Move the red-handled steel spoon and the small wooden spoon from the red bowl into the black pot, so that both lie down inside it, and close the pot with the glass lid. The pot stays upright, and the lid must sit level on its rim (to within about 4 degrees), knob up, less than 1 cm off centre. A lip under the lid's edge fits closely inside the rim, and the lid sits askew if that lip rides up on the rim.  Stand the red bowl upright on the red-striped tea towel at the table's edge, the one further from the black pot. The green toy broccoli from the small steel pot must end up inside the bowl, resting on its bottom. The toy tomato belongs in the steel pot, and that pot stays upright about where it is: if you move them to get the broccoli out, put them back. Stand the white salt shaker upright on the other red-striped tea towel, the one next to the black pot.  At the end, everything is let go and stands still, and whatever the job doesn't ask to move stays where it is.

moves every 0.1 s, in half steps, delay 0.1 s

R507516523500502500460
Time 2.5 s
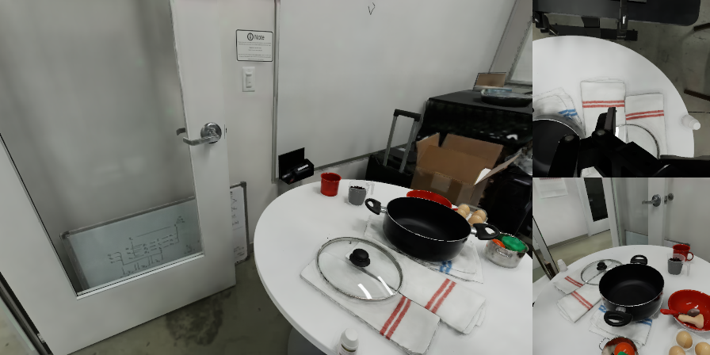C527 R626531344504597476422488439084e703425280

R516534544500506498460
R530564587497510496460
R545590621497514494460
R553610646497514494468
R554616656495514493478
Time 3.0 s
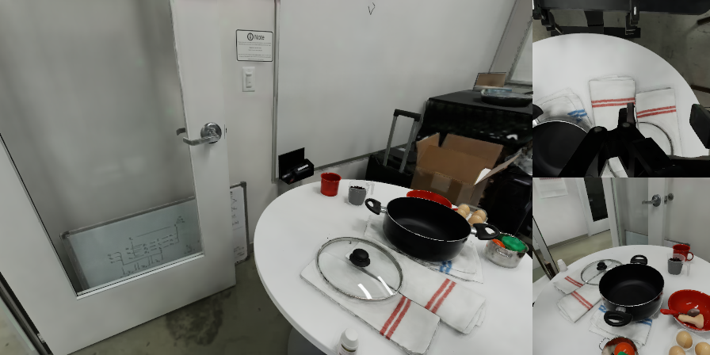C527 R630538353504597475418488444048e698425286

R551618661495514493487
R549618663495514491500
R547616663495514491500
R547616663497514490500
R547618665497512492500
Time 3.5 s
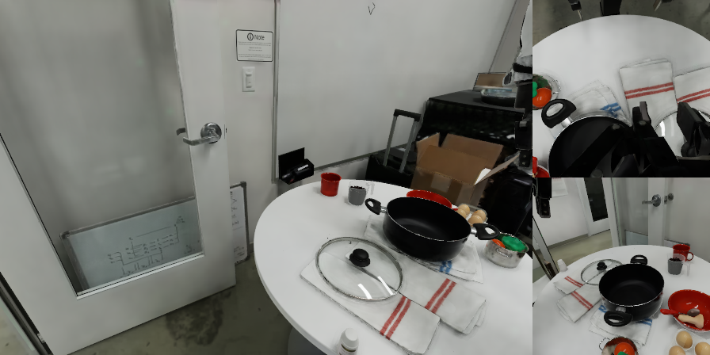C527 R640559380504596471411490455030e684428310

R547618665497512492500
R547620665497514492500
R545620663495514493500
R543620664495514495500
R541620662495516497500
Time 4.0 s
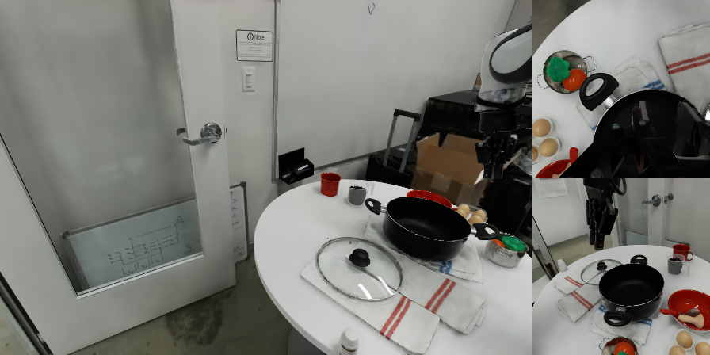C527 R651579407507595469407495465030e673443336

R541620660494516497500
R542618658491516495500
R542620654491514495500
R541624650492514497500
R533622623492514497500
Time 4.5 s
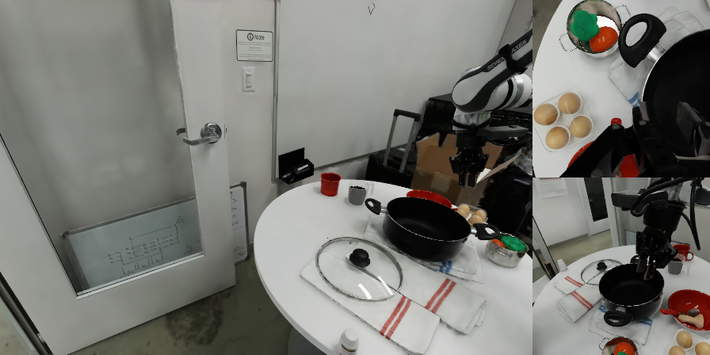C527 R661600434507594467403499474030e671468357

R526620599494514497500
R513600563495512497500
R503580536496508499500
R495546519498506498500
R492518513
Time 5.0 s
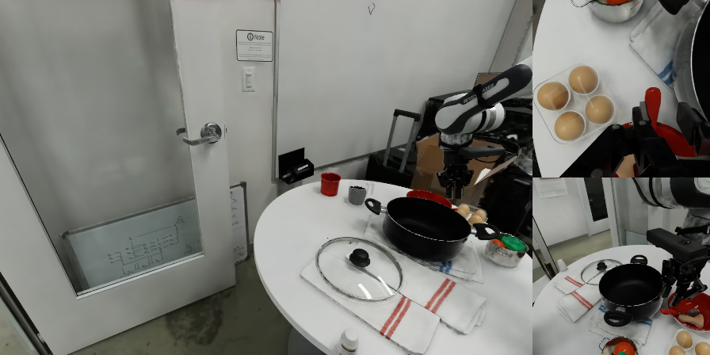C527 R667620447508593465402500479030e674494367

R491498509
R495490505496506501500
R496490503496506501500
R498494500496506501500
hold
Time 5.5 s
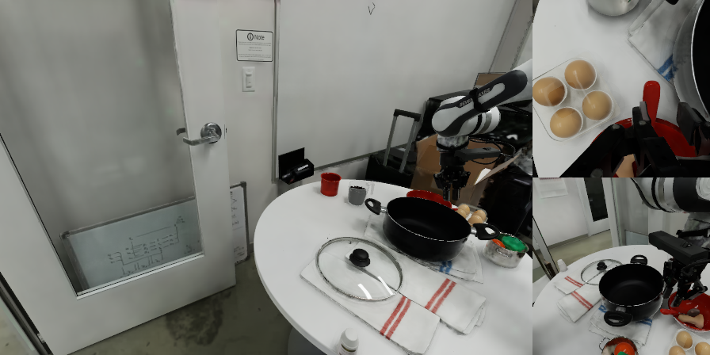C527 R665621448508593465402500480030e674498368

hold
R502504500
hold
hold
hold
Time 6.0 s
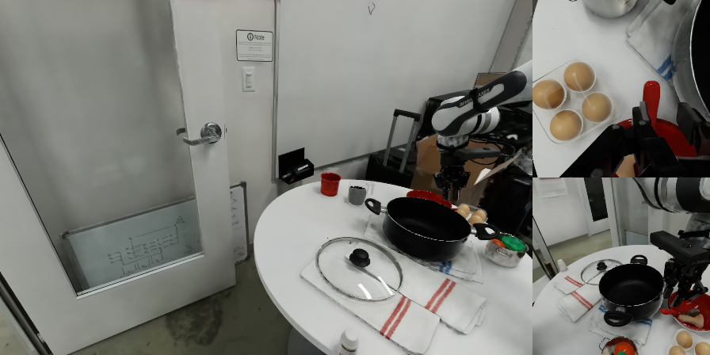C527 R666622448507593463402500482030e675500368

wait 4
R502516498500498500500
R506534497500496500500
R507544495
R507550495
R505548495502494502500
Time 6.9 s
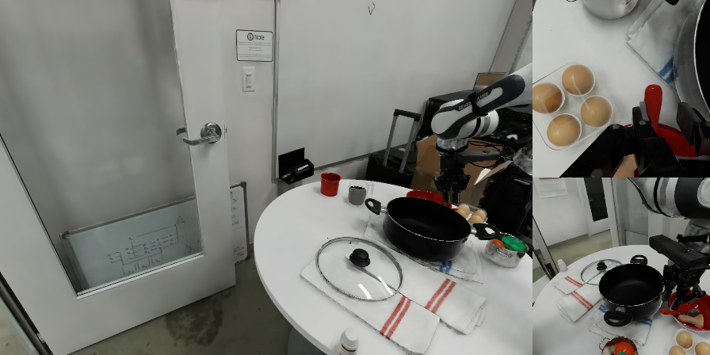C527 R666625447507592462402500482030e675502368

R506546497504496501500
R504540499506496503500
R504538497506496503500
R502528500506496503500
R500518500505496503500
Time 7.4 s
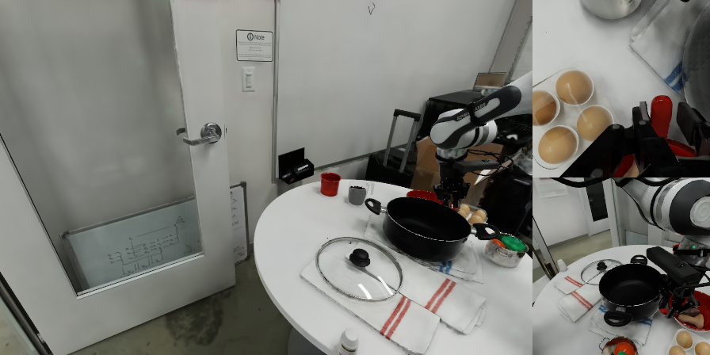C527 R667631444508592462402501481030e675505368

R498512502505496503500
R498508502505496503500
R499506504505496503500
R499506504505496503500
R498506500505496503500
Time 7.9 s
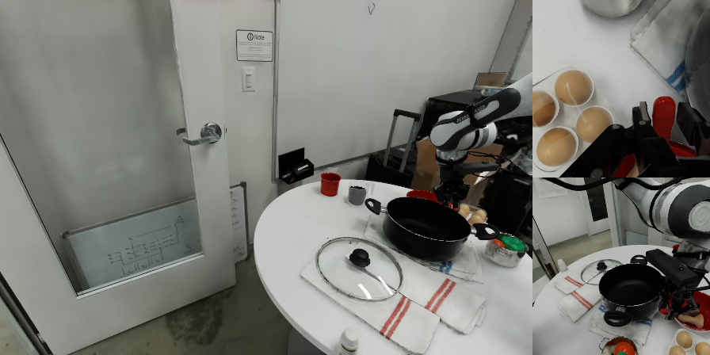C527 R667633444508592462402501481030e675506368

R498504498
R497500496
R497494496
R497492496
R498490498
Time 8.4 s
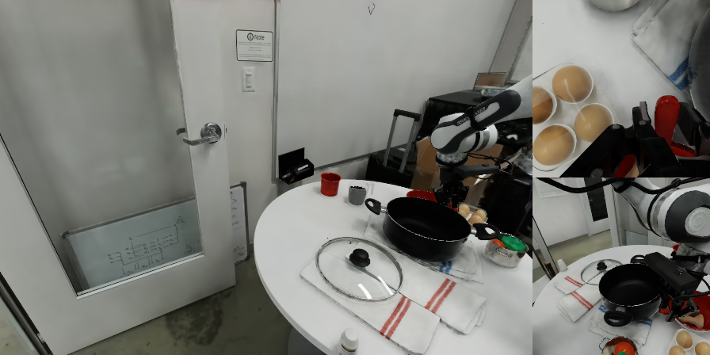C527 R667634445508593464402500480030e675506368

R500492498
R500496498
hold
hold
hold
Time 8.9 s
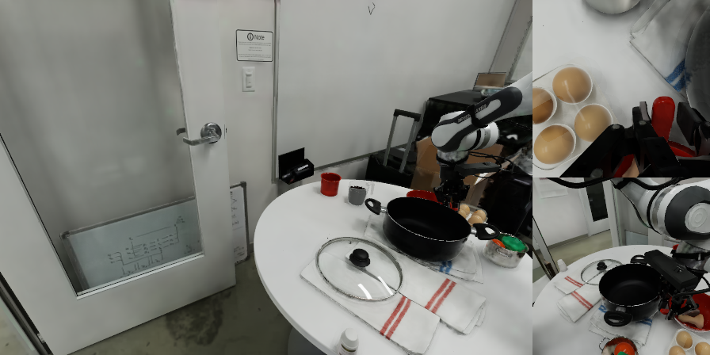C527 R667633444507593464402500480030e675504368

hold
hold
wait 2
R500502502500500500470
R500502502500500500470
R500502502500500500473
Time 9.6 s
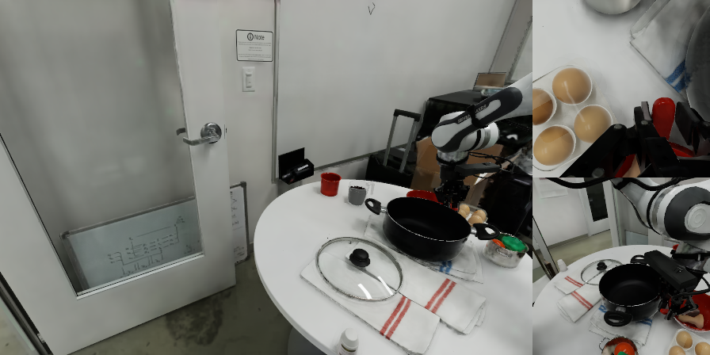C527 R667633444507593464402500480022e675504368

R500502502500500500482
R500502502500500500482
R500502502500500500482
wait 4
R500472502
R500442502
R498388500
R499342492
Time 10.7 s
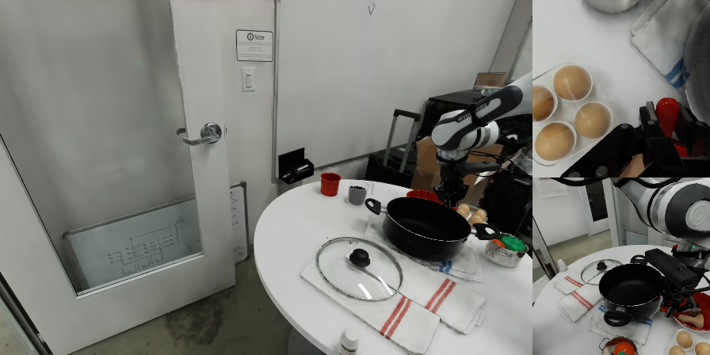C527 R667631446507593465402500480018e674501368

R479324452504500499490
R458322415508498501490
R427372367520498501490
R406422331529498502490
R402478288531502502490
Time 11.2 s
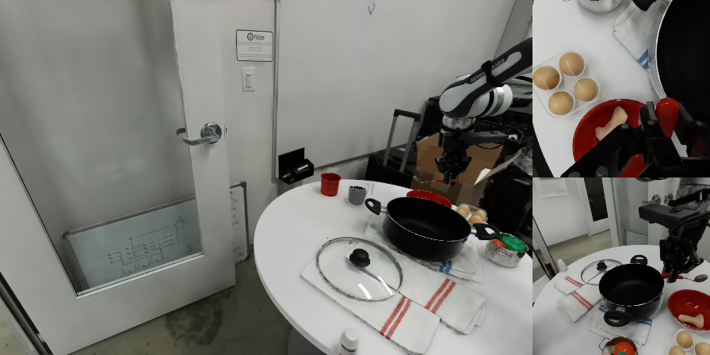C527 R656603449503598478403498478018e671478361

R415528241524506501490
R452590228514510498490
R480628242510510497490
R507642317508510497490
R506632400508508499490
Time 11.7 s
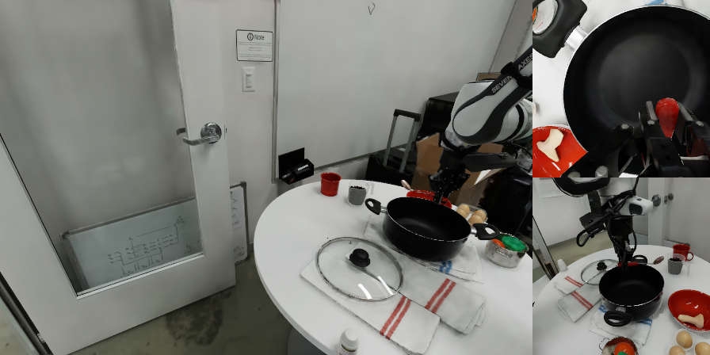C527 R634610417500600497403499476018e660460347

R507628465504508499490
R508632497504508499490
R503622510502508502490
R498610514502506502490
R494590517502506502490
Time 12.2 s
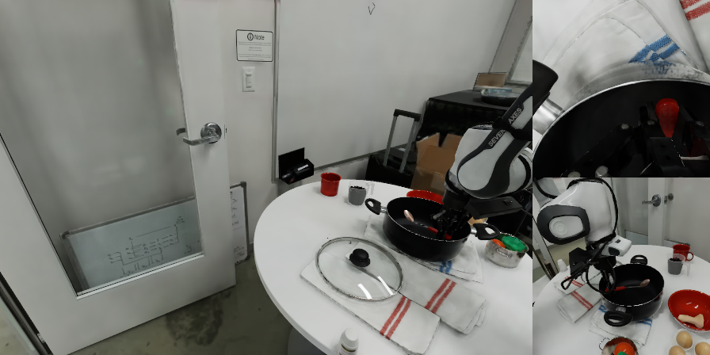C527 R636633406501600499403501477018e655472351

R492570517
R492544515
R492524513501506504490
R493510511501506504490
R495502509
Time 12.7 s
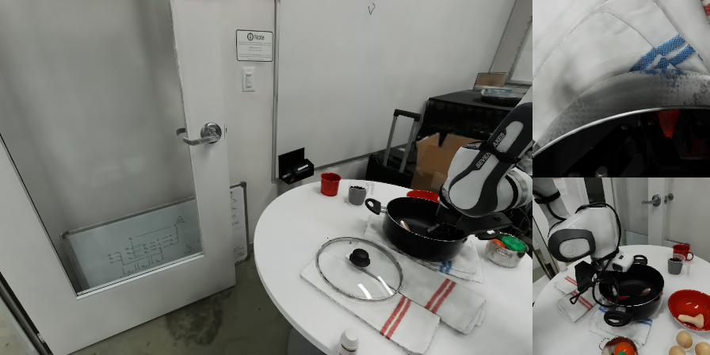C527 R636643407501600499403501477017e654482355

R497502506
R499502504
R498502502
hold
hold
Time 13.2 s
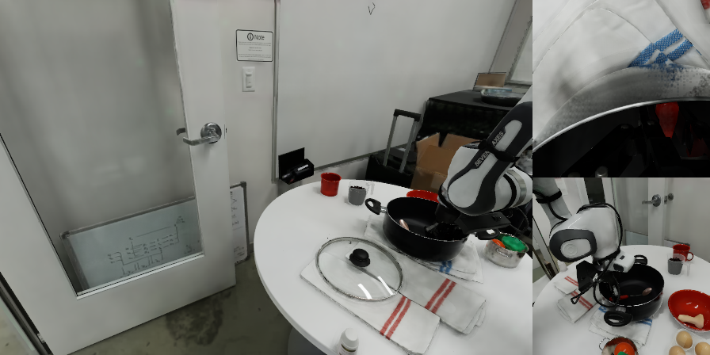C527 R635643408500600500402500479017e654482356

hold
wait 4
R500500500500500498525
R500500500500500498524
R500500500500498498524
R502500500500498498516
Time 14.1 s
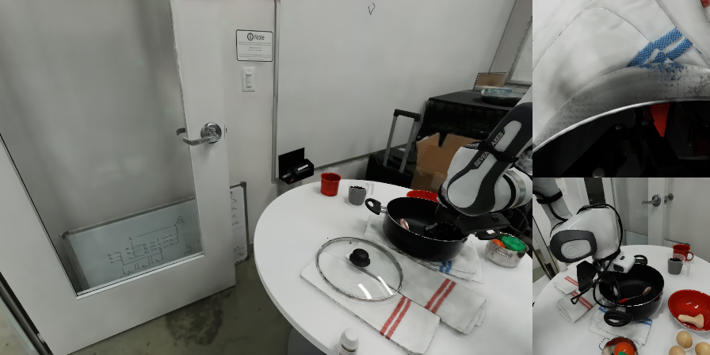C527 R635644409500600500402499480030e654482356

R502500500500498498507
hold
hold
hold
hold
hold
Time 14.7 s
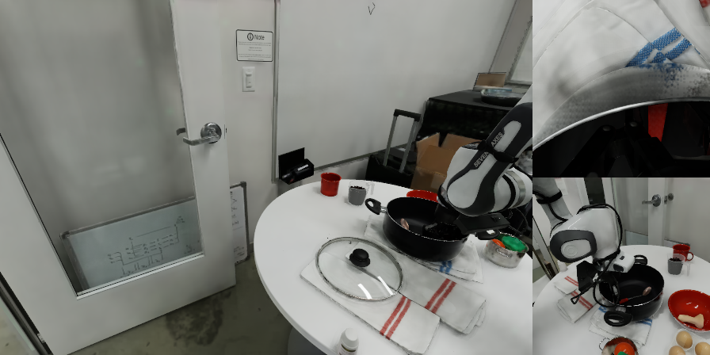C527 R635644408500600500402500480042e654482356

hold
hold
R502470500
R500442498
R499388496
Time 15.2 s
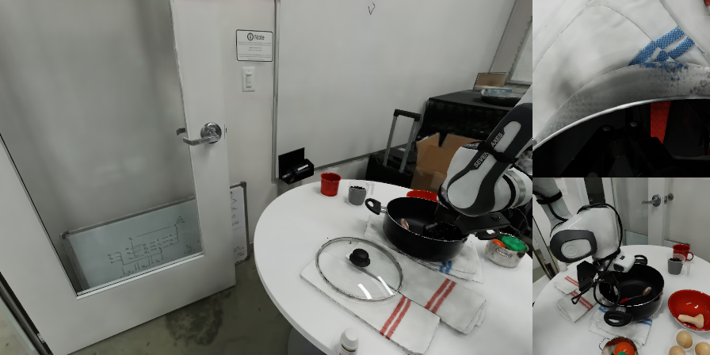C527 R635643409500600501402500479042e654481355

R501340490
R512308498496502501500
R523294505496506501500
R551344545497526496500
R574402581499546492500
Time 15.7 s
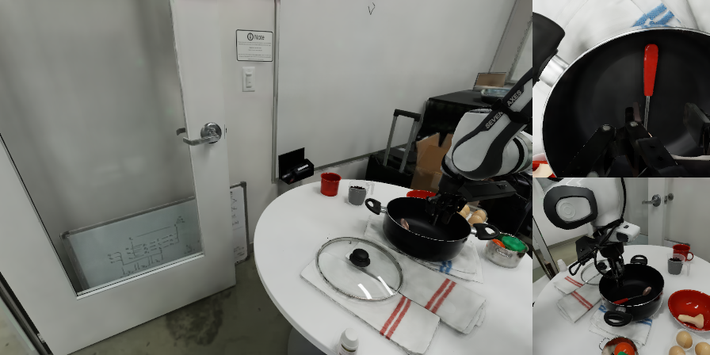C527 R635619416500600502402500481042e656466349

R586468611499556490500
R586516635501560490500
R580544652503558490500
R573560663503558492500
R569574664505556493500
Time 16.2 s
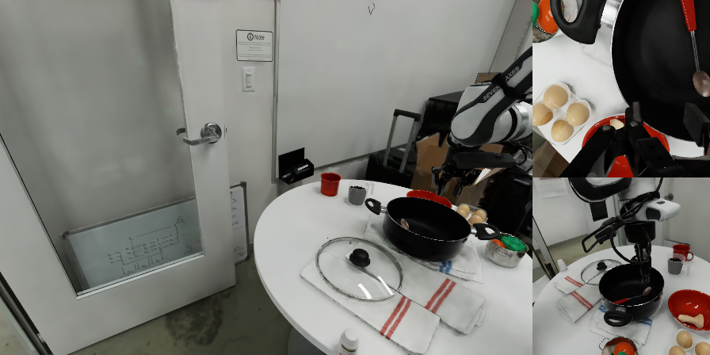C527 R651610438507600502401507515042e659467351

R565584663505558495500
R551596636504548497500
R540608612504538499500
R520602574502524502500
R509590547500514502500
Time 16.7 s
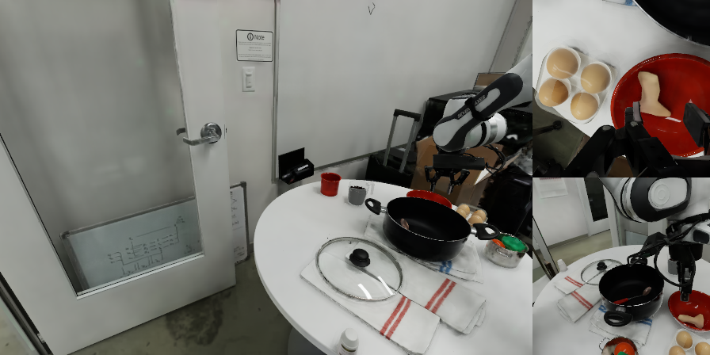C527 R664623461513599503411511544042e662490362

R500560528501508504500
R495532519499506504500
R496512513499506506500
R499502508499506506500
R501500504497506506500
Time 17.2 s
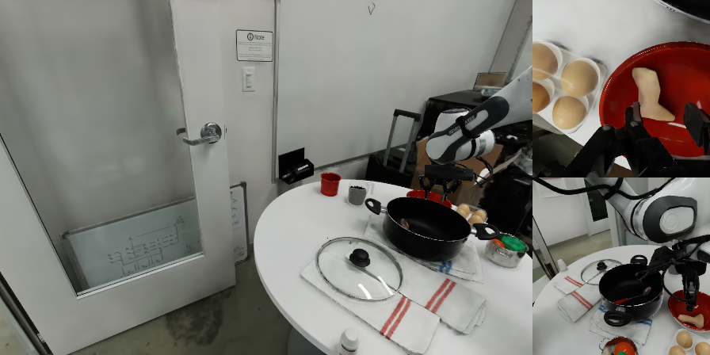C527 R664632466514599504412511546042e663503364

R504502501497506506500
R504504499497504505500
R502506500
R498506498
R494504497
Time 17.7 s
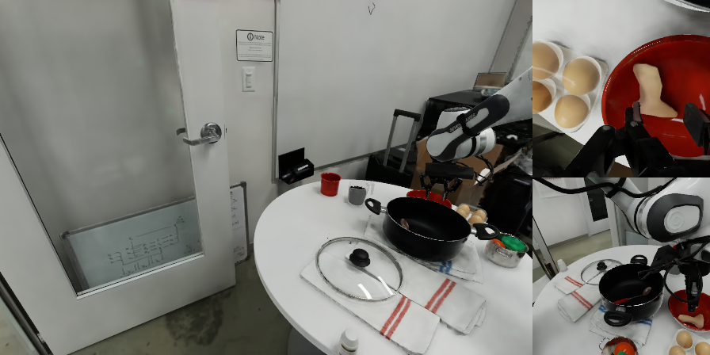C527 R665632466513599502413510549042e665503365

R492502497
R494500499
hold
hold
hold
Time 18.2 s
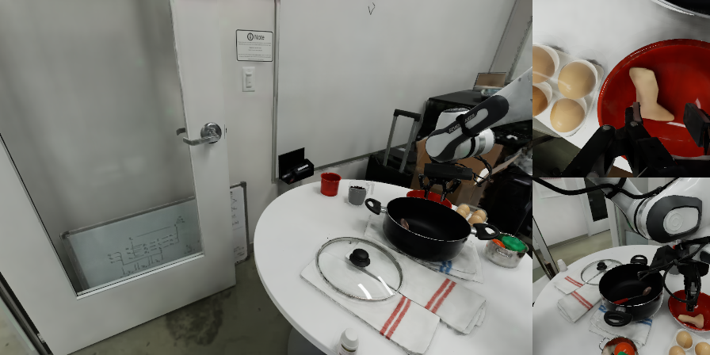C527 R664632466512599502413509549042e665504365

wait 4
R508520503500496500500
R515540508500492500500
R518554510502492498500
R518560512502494498500
R514560510
R508556511
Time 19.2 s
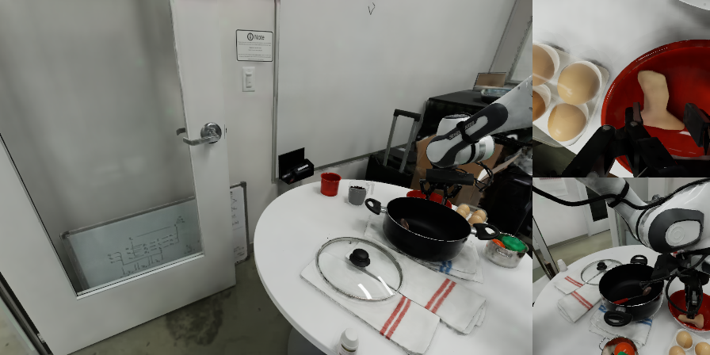C527 R667639466512599501412510547042e667509366

R506552511
R504548512
R504532512
R501520510
R501508510
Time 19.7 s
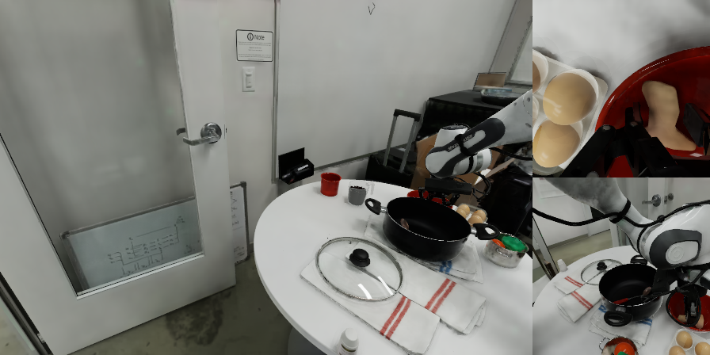C527 R668647466512599501412510546042e669517366

R499504508
R501502508
R501502506
R503504504
R503504504
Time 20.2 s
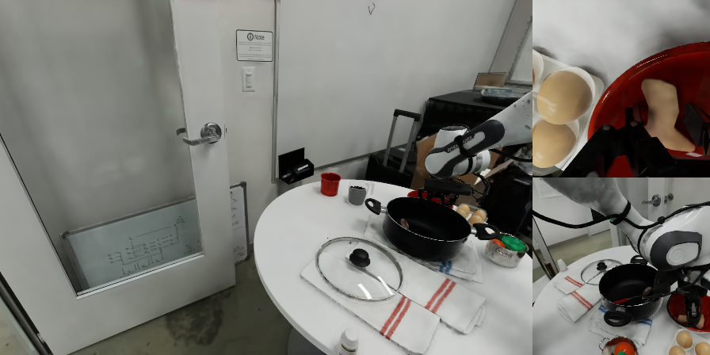C527 R667647467512599502411509545042e669518366

R503502504
hold
hold
hold
hold
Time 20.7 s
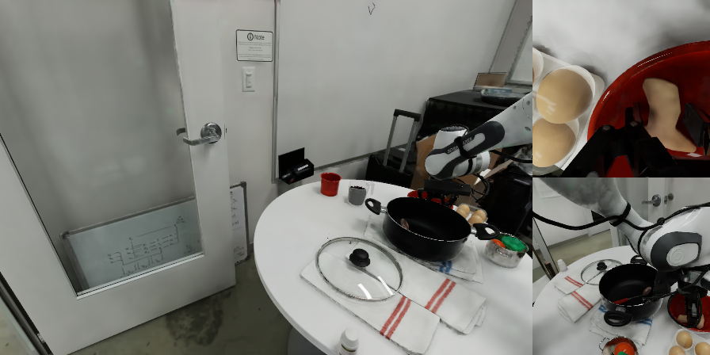C527 R668648467512599502411510545042e670519366

hold
hold
R500500500500500500460
R500500500500500500460
R500500500500500500461
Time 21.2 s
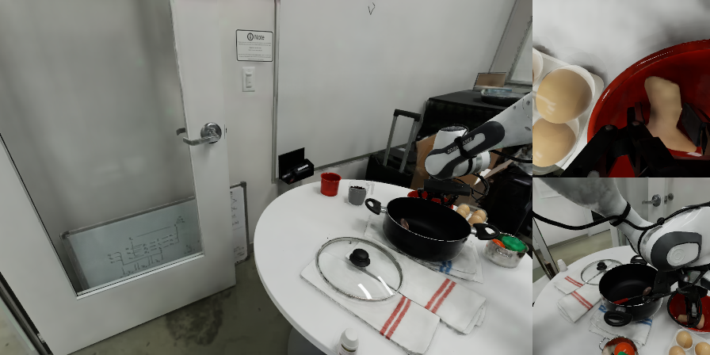C527 R668648467513599503412510546036e670519366

R500500500500500500467
R500500500500500500467
R500500500500500500467
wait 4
R500472500
R500444500
R500394498
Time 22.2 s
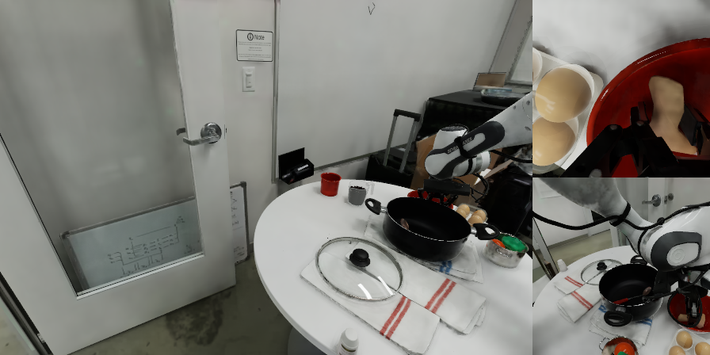C527 R668647468512599503412510546033e669517366

R503348490
R493322463496494499490
R482312432494488499490
R458354377491464495490
R442398332491442493490
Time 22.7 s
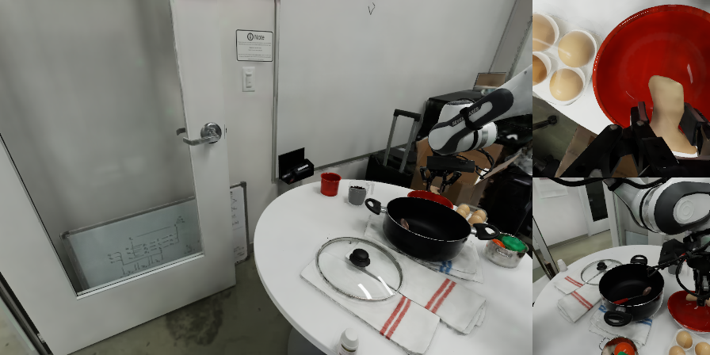C527 R665623471512599507410508544033e666499365

R431444298491430491490
R427474280491424491490
R433498283491420491490
R439510296493418491490
R463542340493440493490
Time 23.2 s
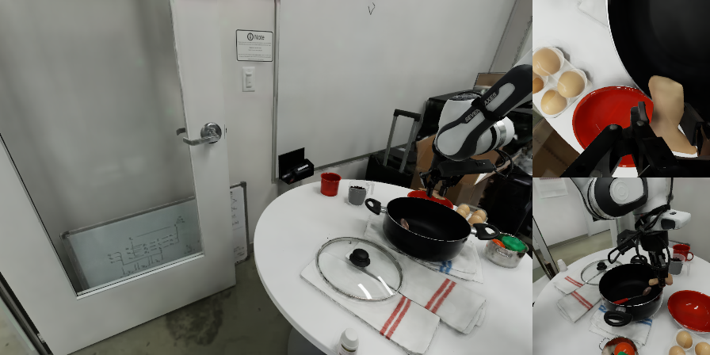C527 R648618444514598511401514503033e655477354

R483572379495462497490
R504596427496480499490
R517614465498490498490
R523608489500494498490
R519600503
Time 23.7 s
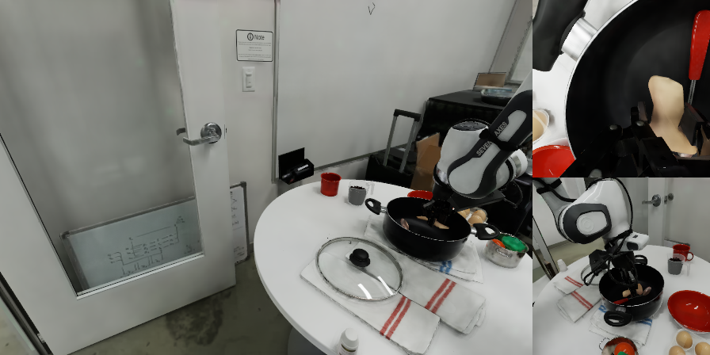C527 R642633425514598511403515483033e649479351

R514578510
R508562513
R506536513
R506516511
R507504509
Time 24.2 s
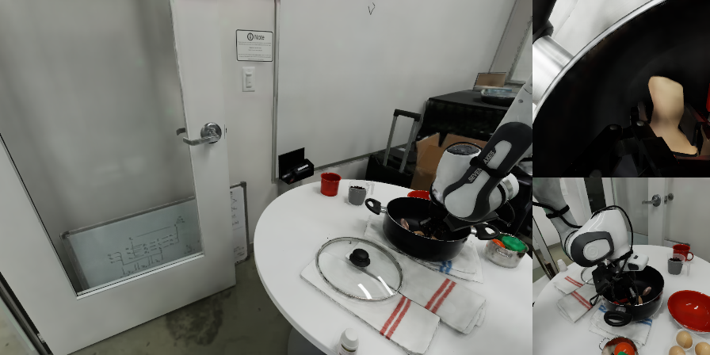C527 R643647425514598512403516481033e648491354

R507498505
R508496503
R510498501
R508498501
R506498499
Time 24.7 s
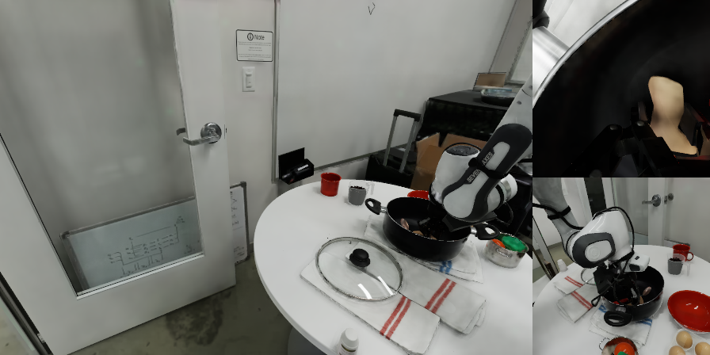C527 R644647426514598512403516482032e648492355

R504498497
hold
R499498496
hold
hold
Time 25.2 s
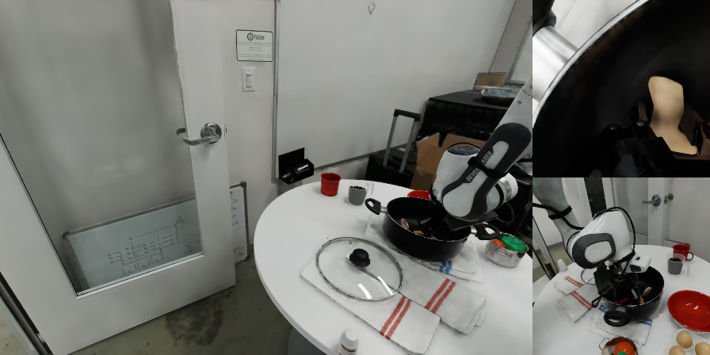C527 R644647426513598512403515482032e649492355

hold
hold
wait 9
R500498500500500500515
R500498500500500500515
R500500500500500500516
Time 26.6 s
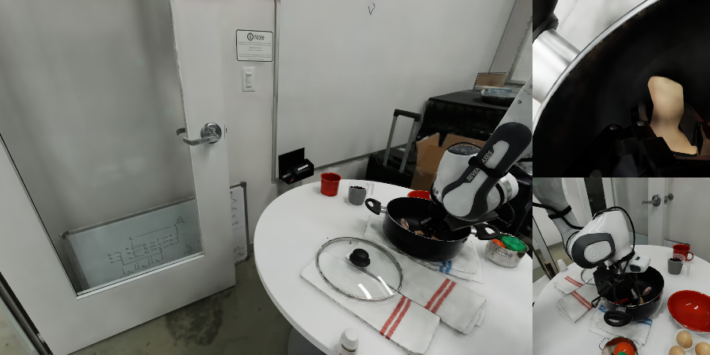C527 R644647426513598511403515481035e649492355

R500500500500500500509
hold
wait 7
R500468500
R500438500
R500382500
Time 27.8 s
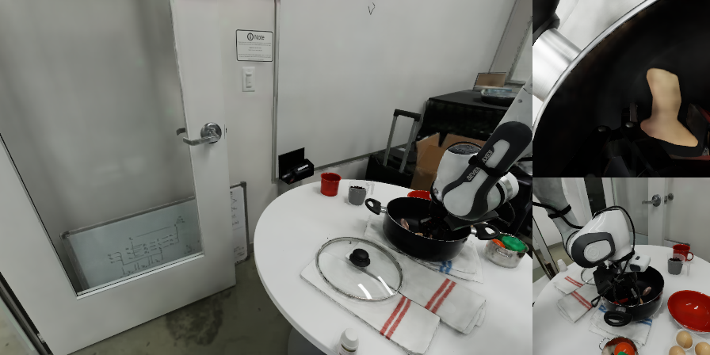C527 R644646426513598512403515481047e649489354

R499336496
R470322476495494497522
R439326452490488497522
R391380426486480498519
R361434412484472500511
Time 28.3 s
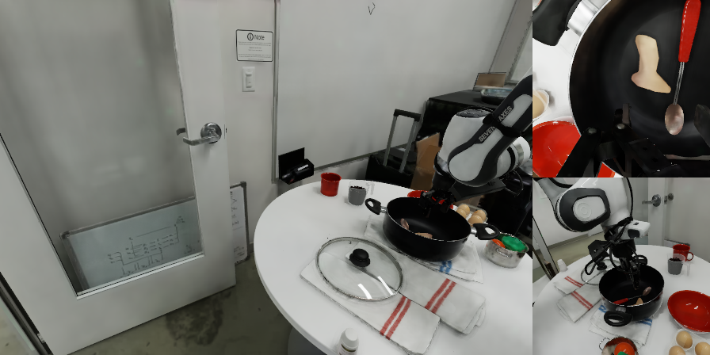C527 R637620427510599512403512478064e650472348

R346482408486470500500
R340510413486468500500
R342520423488468500500
R338522436488468500500
R335526446490470499500
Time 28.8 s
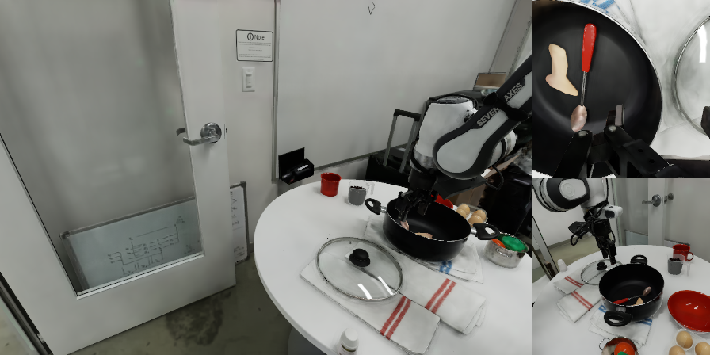C527 R605614408503600506409505460070e644465338

R334534451492472499500
R353552460494472501500
R371568470494472501500
R415578488496480499500
R450582505497488494500
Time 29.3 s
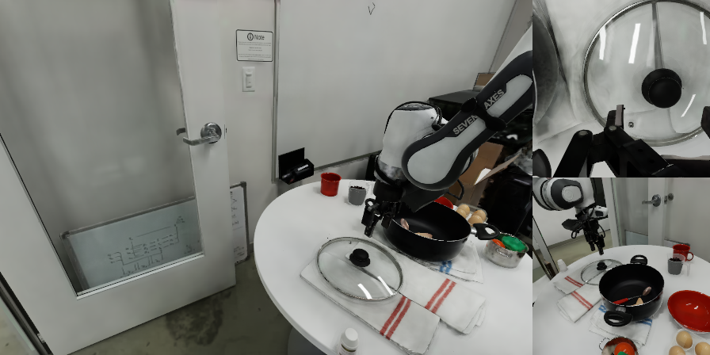C527 R576618395498600501417498444070e637472335

R480564517499494494500
R491544519501498494500
R495526519501498494500
R496516517501498494500
R498514514501498494500
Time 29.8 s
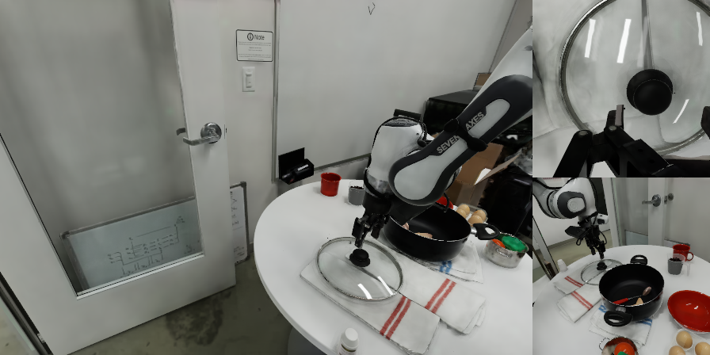C527 R572625394497600500419498441070e634480337

R500514514499498494500
R502514512
R503512510
R503508508
R501504504
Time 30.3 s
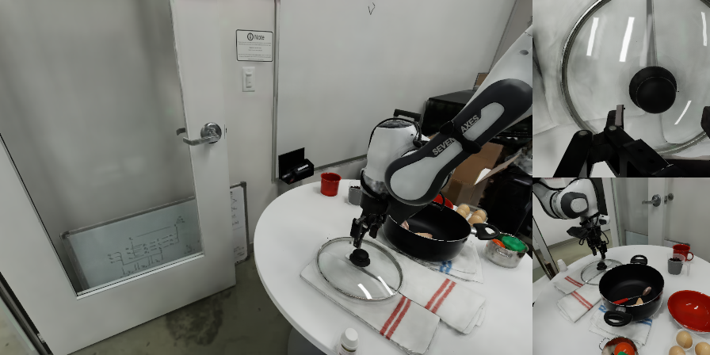C527 R572627396499600499420499440070e634482338

hold
R500496498
R499496496
R501496496
R501496496
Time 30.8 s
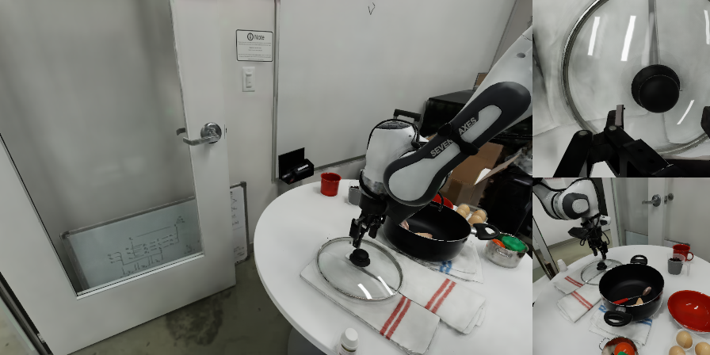C527 R572627397500600499420500440070e634483338

R501496496
R501496496
R501496496
R501496496
R501496496
R501496496
R501496496
R501496496
R504496497
R504498497
R504498497
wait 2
